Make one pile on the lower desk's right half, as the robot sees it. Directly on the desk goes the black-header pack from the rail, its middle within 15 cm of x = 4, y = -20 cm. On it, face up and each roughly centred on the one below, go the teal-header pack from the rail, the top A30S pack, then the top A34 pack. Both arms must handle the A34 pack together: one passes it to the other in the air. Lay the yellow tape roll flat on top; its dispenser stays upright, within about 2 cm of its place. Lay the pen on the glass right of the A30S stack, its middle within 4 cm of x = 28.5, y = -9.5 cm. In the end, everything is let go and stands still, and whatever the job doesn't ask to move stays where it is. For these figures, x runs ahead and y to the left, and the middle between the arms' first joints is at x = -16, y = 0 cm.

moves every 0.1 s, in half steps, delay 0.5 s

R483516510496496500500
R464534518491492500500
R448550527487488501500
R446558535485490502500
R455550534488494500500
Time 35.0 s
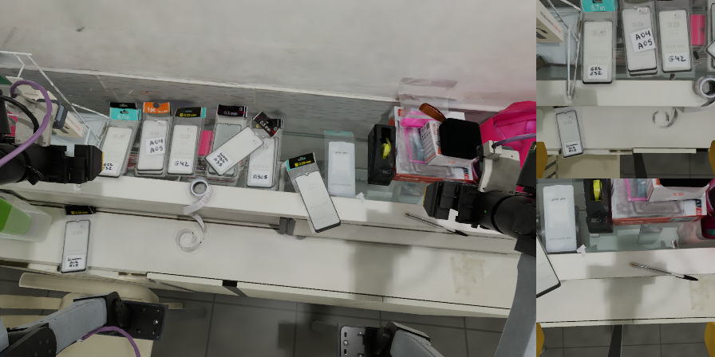C569 R585644302508589545599498486093 L408642321503588548600501491093

R456550536487494498500
R453550535489494497500
R450554537487494498500
R448556538486494496500
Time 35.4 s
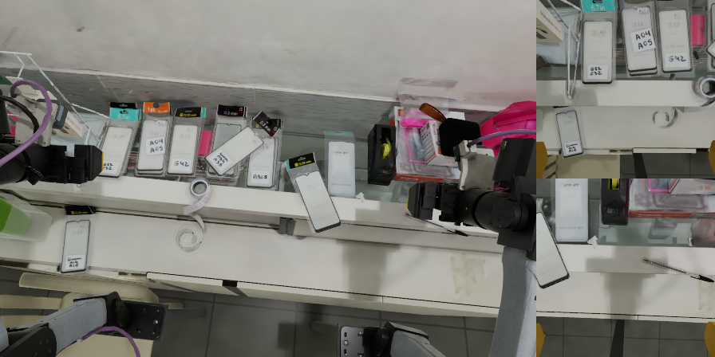C569 R577651304502592538600500495093 L408642321503588548600501491093

R448556538486492496500
R447558536486492496500
R448558534486492496500
R446560535485492494500
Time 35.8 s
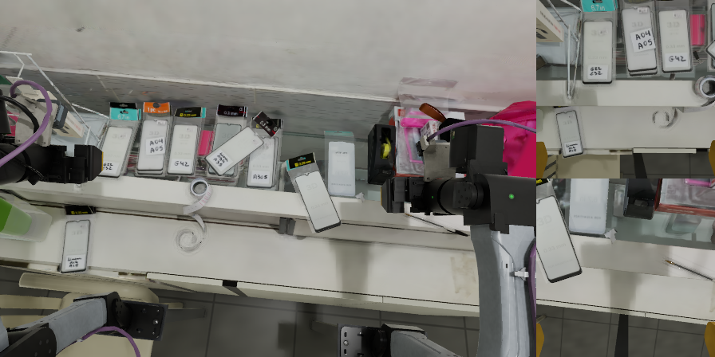C569 R569658308499595531600500502093 L408642321503588548600501491093

R446558535485492494500
R446558535485492494500
R445552537487492493500
R445542540490490494500
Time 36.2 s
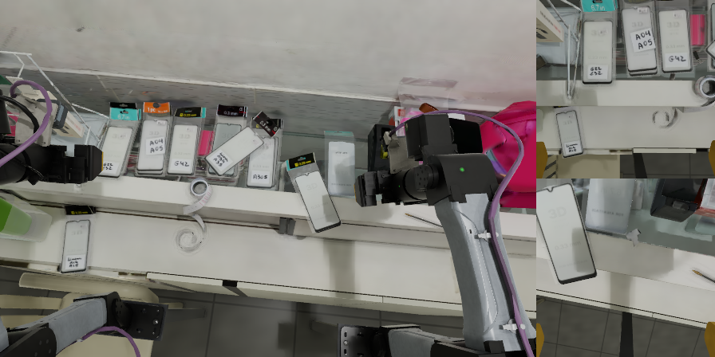C569 R558669314497598522599500512093 L408642321503588548600501491093

R442540544492490493500
R443542541490490494500
R445544537490490494500
R464528525493494495500
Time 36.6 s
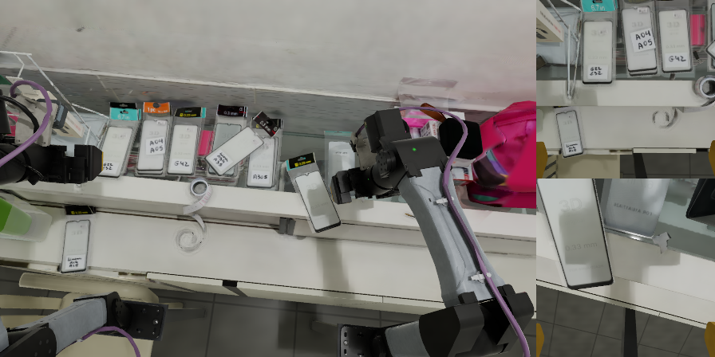C569 R549681318498600510598500519093 L408642321503588548600501491093

R473526517494496494500
R478524514495496496500
R478530514495496496500
R480530513495496496500
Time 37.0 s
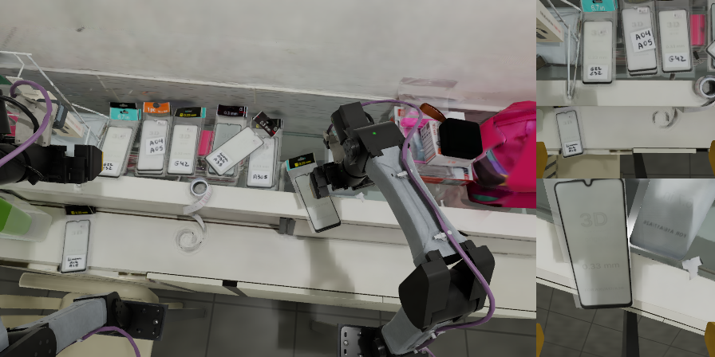C569 R539689324499600503596500527093 L408642321503588548600501491093

R484522512495498496500
R487514510
R491512508
R494514506
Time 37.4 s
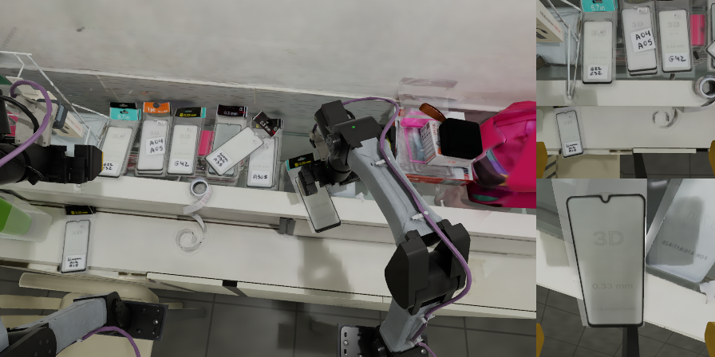C569 R535695326500600500595500530093 L408642321503588548600501491093

R495518503
R496524500
R497528495
R498526492495500496500
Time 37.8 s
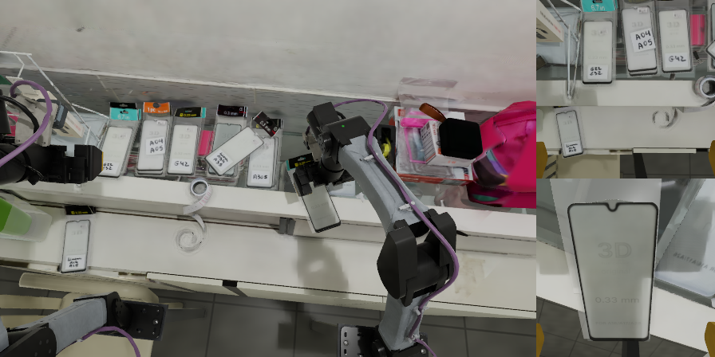C569 R533698327501600498595500531093 L408642321503588548600501491093

R499522489494500494500
R500516491495500496500
R501514490494500494500
R503514489493502495500
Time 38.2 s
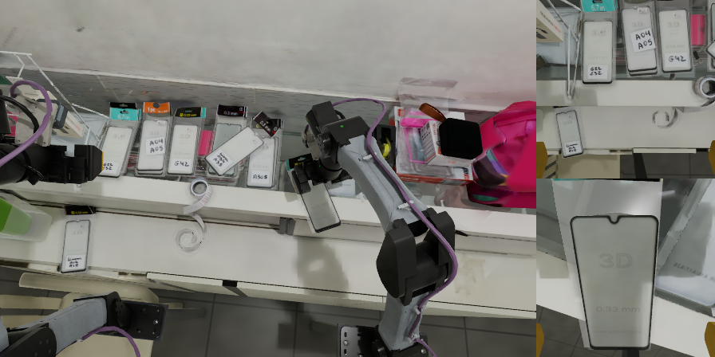C569 R532699329500600501595500531093 L408642321503588548600501491093

R503514489493502495500
R503512489493502495500
R503508489495500496500
R504502491
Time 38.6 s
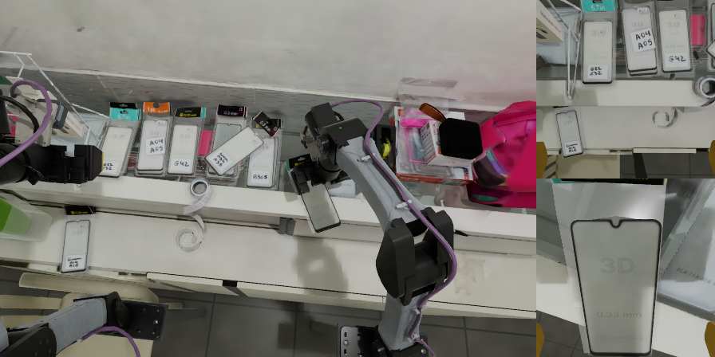C569 R532700329500600501595500532093 L408642321503588548600501491093

R504500491
R503498494
R503498494
R503498494
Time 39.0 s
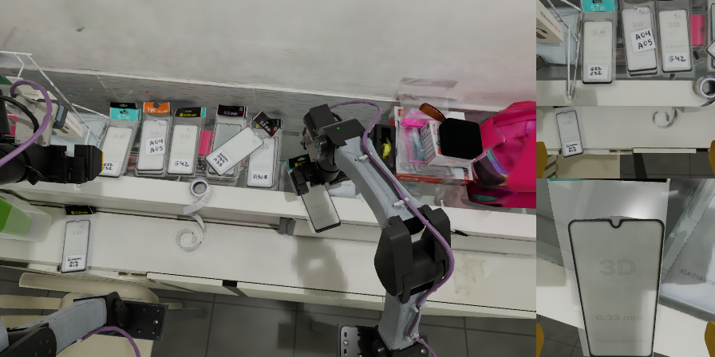C569 R532702329500600500595500532093 L408642321503588548600501491093

R502498495
R501498497
hold
hold
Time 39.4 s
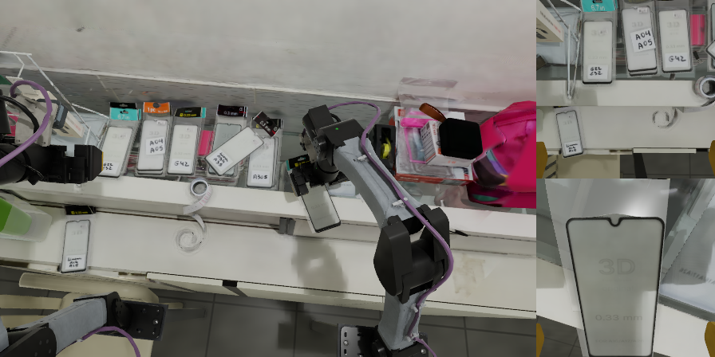C569 R532702328501600499595499532093 L408642321503588548600501491093

hold
hold
R502514495500500500495
R503530489500500500495
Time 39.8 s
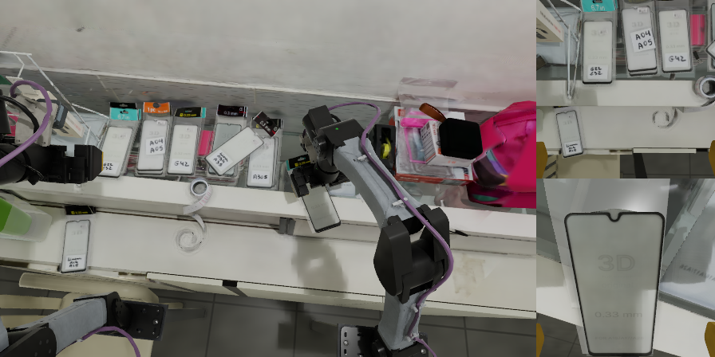C569 R532702328502600498595499532093 L408642321503588548600501491093

R502540487
R497532502509500504500
R492514518515500506500
R489506525517500506500
R487504526517500506500
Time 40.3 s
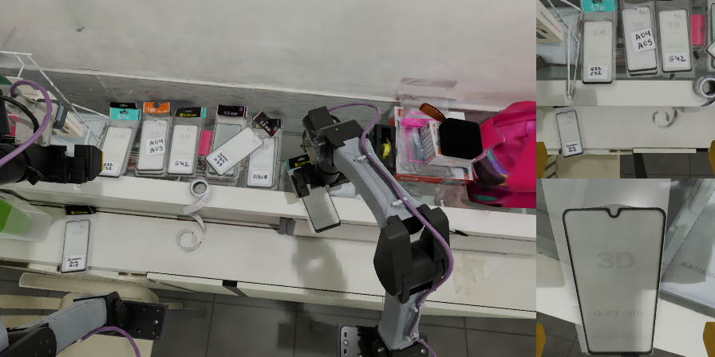C569 R533705325503600494595499532089 L408642321503588548600501491093

R489502522515500506500
R489502522515500506500
R490502524515500506500
R490502524515500506500
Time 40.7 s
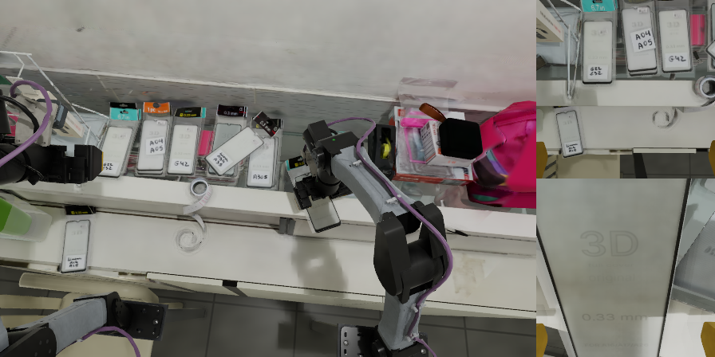C569 R534711322504600491595499532089 L408642321503588548600501491093

R490500524515500506500
R490500524514500504500
R490498524512500505500
R492498523512500505500
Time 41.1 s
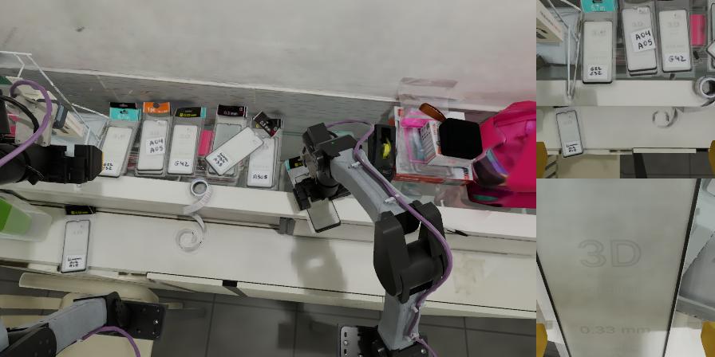C569 R534714321504600492595499532089 L408642321503588548600501491093

R491498521512500505500
R493498520511500503500
R493498520509500504500
R493496520509500504500
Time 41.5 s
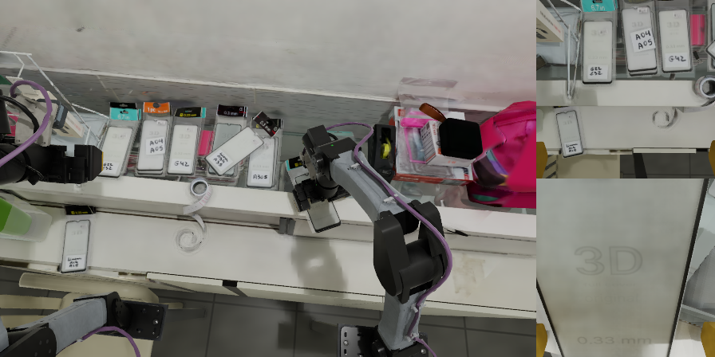C569 R534715322504600493595499532089 L408642321503588548600501491093

R491496521509500504500
R493496520509500504500
R492496518509500504500
R494496515508500502500
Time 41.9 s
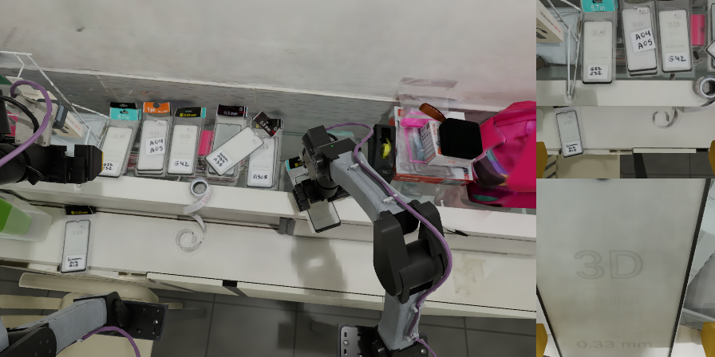C569 R534715322504600494595499532089 L408642321503588548600501491093

R496496509
R497496504
hold
hold
hold
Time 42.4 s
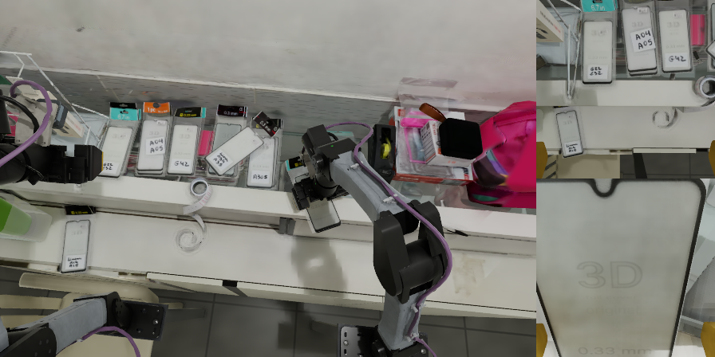C569 R534715324503600496595499532089 L408642321503588548600501491093

hold
hold
R502496499
R502496499
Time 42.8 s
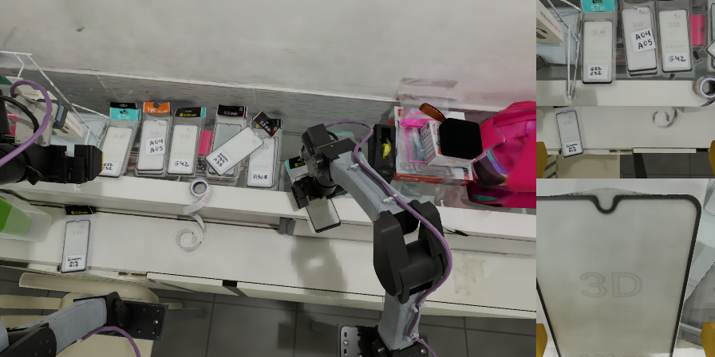C569 R533716324502600498595499532089 L408642321503588548600501491093

R500496500
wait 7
R500498500
hold
hold
hold
hold
R500498500498500501494
R500498500498500501494
R500498500498500501489
R500498500498500501489
R500498500498500501489
R500498500498500501489
R500498500500500500494
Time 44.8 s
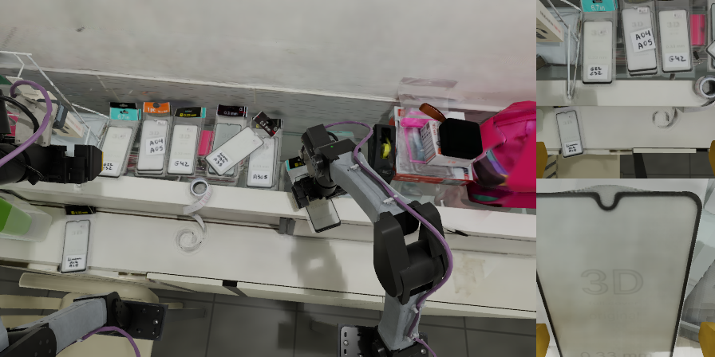C569 R533715324502600498595498532083 L408642321503588548600501491093

R500500500498500501491
R500500500500500500494
R500500500500500500494
R500500500500500500494
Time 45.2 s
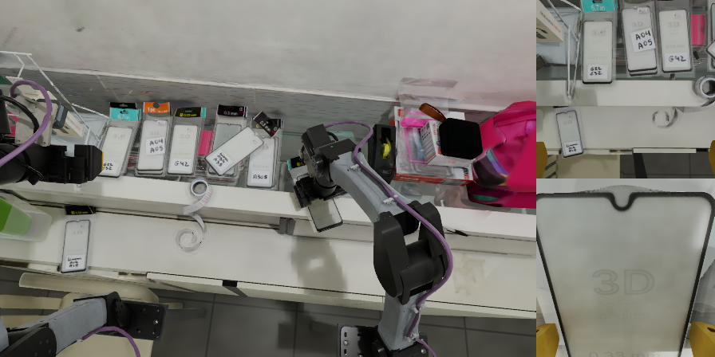C569 R533715324502600498595498532074 L408642321503588548600501491093

R500500500500500500504
hold
hold
R500482500
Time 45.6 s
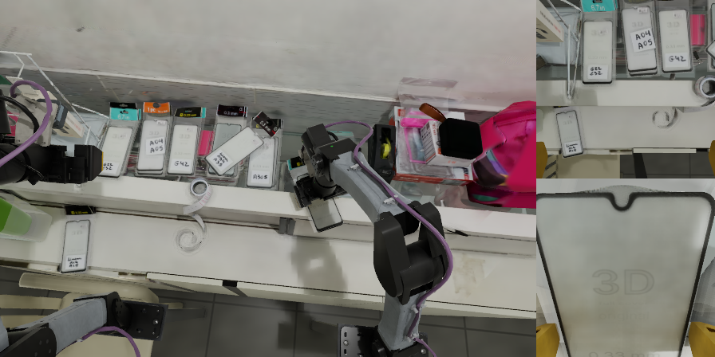C569 R533715324502600498595498532074 L408642321503588548600501491093

R500464500
R500440500501512502500
R502424499501524502500
R508414489500538500500
R512412480497548499500
R524434457496556500500
R536454441495560498500
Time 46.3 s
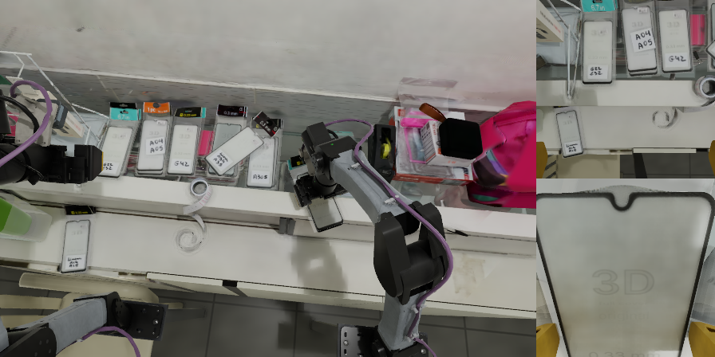C569 R533711325502600498595498531074 L408642321503588548600501491093

R549480424493560499500
R560502414492560498500
R547514432490546499500
R542516440496544500500
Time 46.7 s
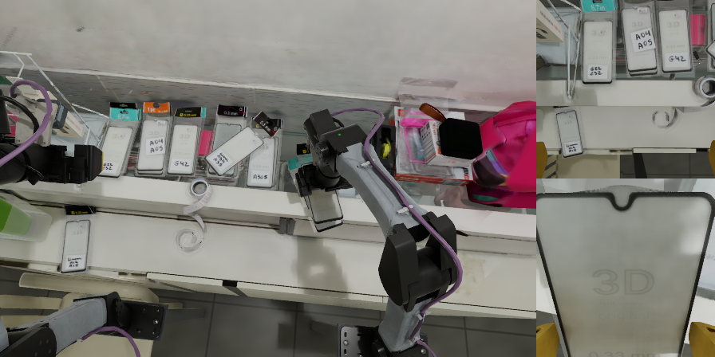C569 R533698325501600501599499513074 L408642321503588548600501491093

R543516442498546501500
R539518446498540501500
R540512452503542501500
R540514452504546503500
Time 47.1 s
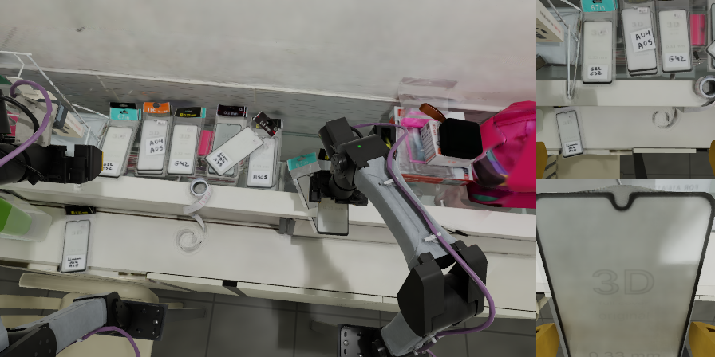C569 R541693313502600498599498487074 L408642321503588548600501491093

R535518455503540501500
R537516452503542501500
R541518450503544501500
R535520455501538502500
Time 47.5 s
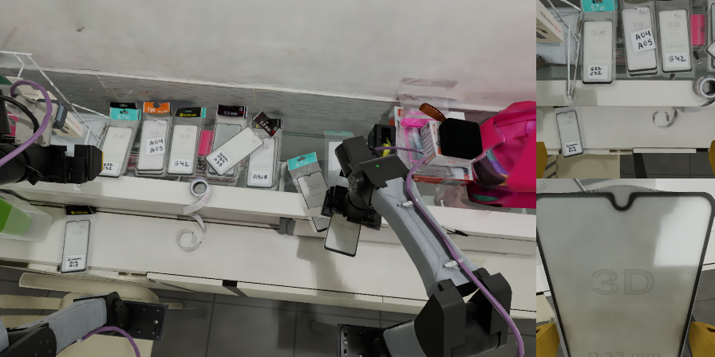C569 R547693304502600496595497468074 L408642321503588548600501491093

R536522454501542502500
R537526452501546502500
R539536444500554500500
R537538447501556502500
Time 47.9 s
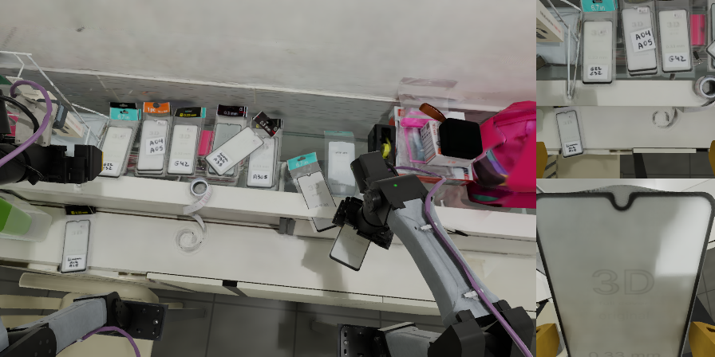C569 R554694295502600496586497450074 L408642321503588548600501491093

R535550455503558501500
R535560460503558501500
R525578470503558501500
R518590483503558501500
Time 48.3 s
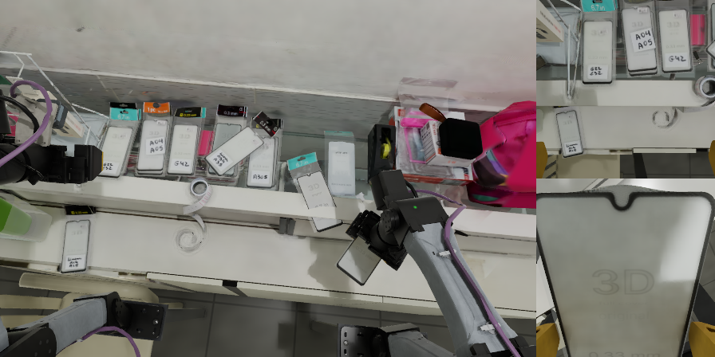C569 R560695286501600496573497432074 L408642321503588548600501491093

R509598500504558500500
R505602513507558501500
R504582519507544501500
R502584520507542501500
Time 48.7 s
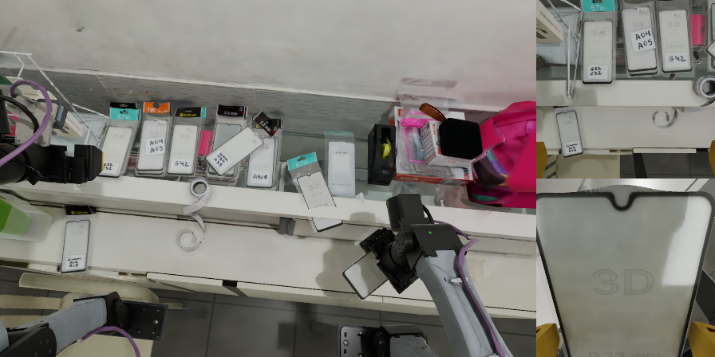C569 R566702277500600495551496414074 L408642321503588548600501491093

R501588518507542501500
R501586511504538500500
R499590507504526500500
R501592513507516501500
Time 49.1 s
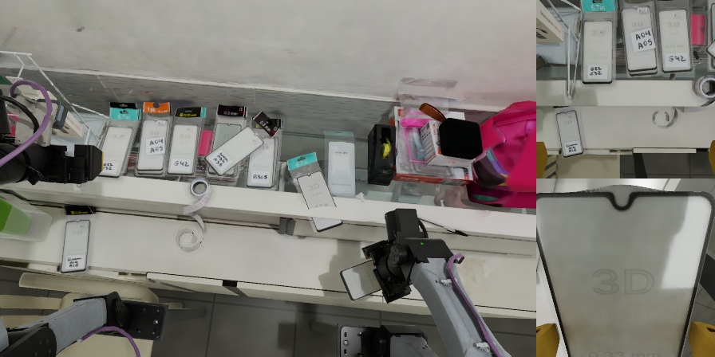C569 R567715275500600494528494404074 L408642321503588548600501491093

R500602509507510501500
R502582508507506501500
R501580511509504500500
R502586515510504501500
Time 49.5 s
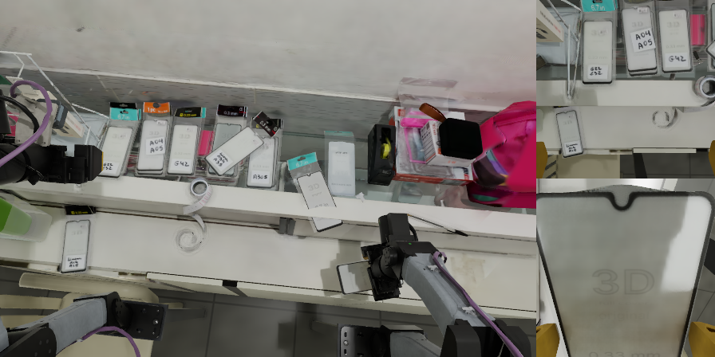C569 R568726276499600494513495401074 L408642321503588548600501491093

R500600504505504502500
R500580500505504502500
R501570506510504501500
R502564508512504500500
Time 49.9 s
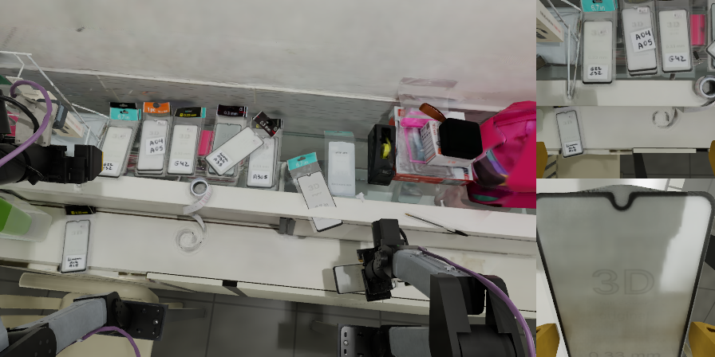C569 R568738277499600495510495401074 L408642321503588548600501491093

R501566497507504501500
R501558493
R501544497
R501536497
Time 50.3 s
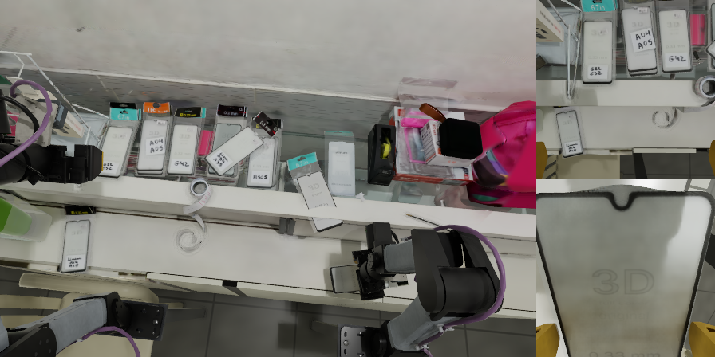C569 R568750277499600493510494401074 L408642321503588548600501491093

R500532496
R502530495
R501530493
R501528490
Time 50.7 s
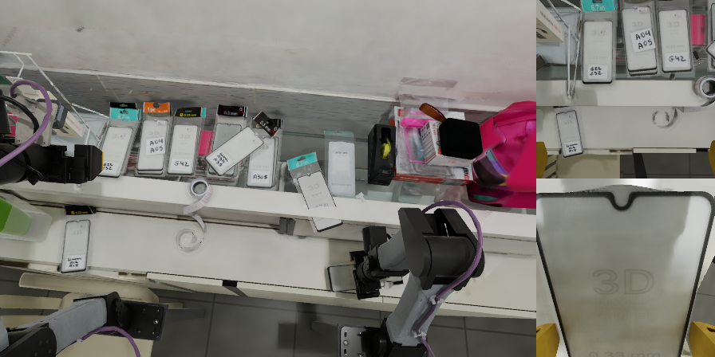C569 R568759278499600496510496401074 L408642321503588548600501491093

R500528488
R501524486
R500520484
R500514484
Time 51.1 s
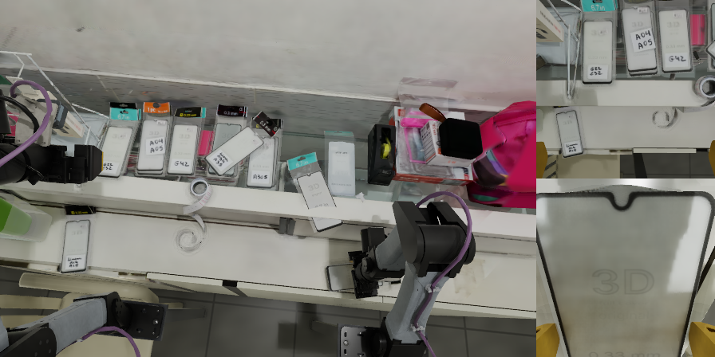C569 R568762279499600498510498401074 L408642321503588548600501491093

R500512484
R501512481
R500512479
R501508481
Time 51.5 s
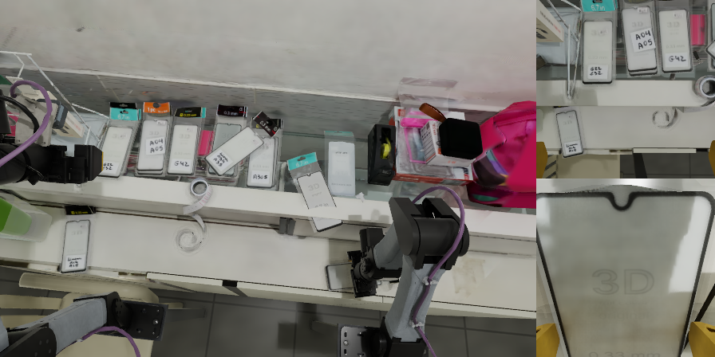C569 R568765279499600499510499400074 L408642321503588548600501491093

R499504487
R501502493
R500502491
R499500489
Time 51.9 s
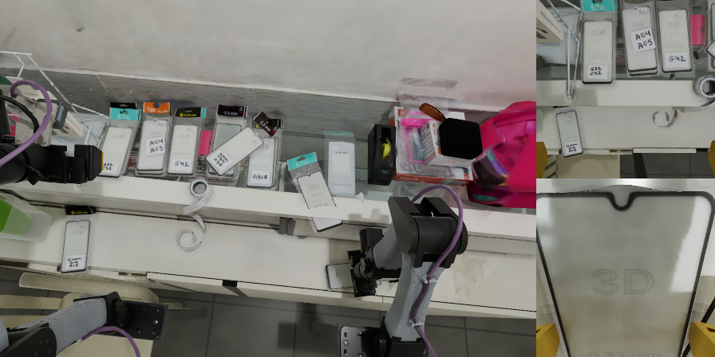C569 R568766279499600499509499400074 L408642321503588548600501491093

R500500491
R500500491
R499500494
R500500496
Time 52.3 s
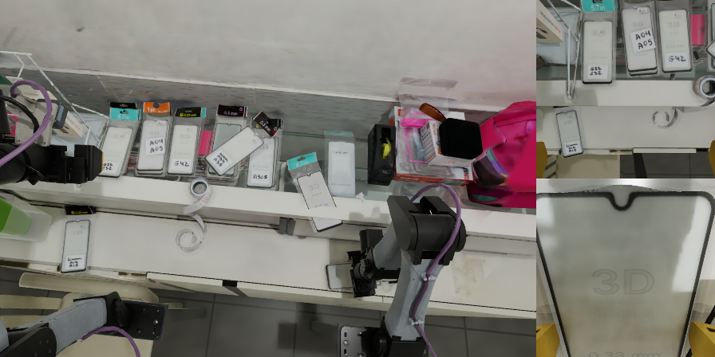C569 R568767279499600500508500400074 L408642321503588548600501491093

hold
hold
hold
R500500500497500499520
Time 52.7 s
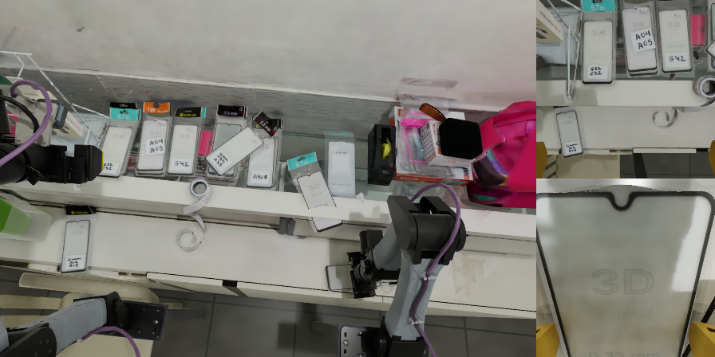C569 R568767279499600499508499400074 L408642321503588548600501491093

R499500498497500499520
R499500498497498499513
hold
R502472499
R501446497
